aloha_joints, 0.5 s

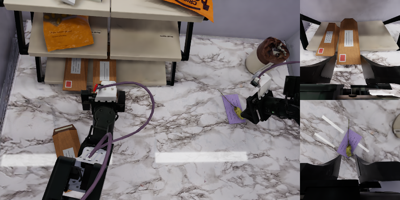R joints -3 106 72 -28 -23 -36, 417 -278 71, 45 36 -82, 62 -79 -1, 47. L joints -13 110 39 59 -14 -3, 467 239 77, 98 2 -22, 2 -100 -1, 80. Camera 144 210 858, 35 -15 -92, -3 -99 15
[-0.230, 1.922, 0.672, 1.026, -0.239, -0.055, 0.76, -0.054, 1.843, 1.251, -0.491, -0.393, -0.627, 0.45]

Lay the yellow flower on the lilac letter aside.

[-0.229, 1.916, 0.672, 1.032, -0.231, -0.054, 0.64, -0.054, 1.843, 1.251, -0.491, -0.394, -0.627, 0.46]
